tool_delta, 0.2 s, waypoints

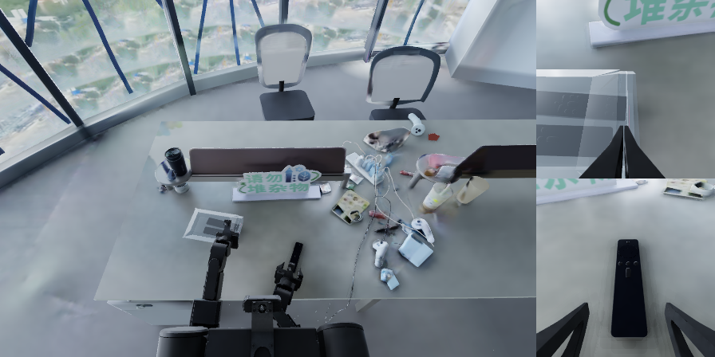R 105 1171 408, 30 45 84, 94 2 -34, 72. L -169 1132 567, 19 57 80, 98 -4 -20, 1. Camera 1211, 0 79 62, 100 0 0

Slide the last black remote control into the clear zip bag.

R483501512499500499501 L500505500499500501499
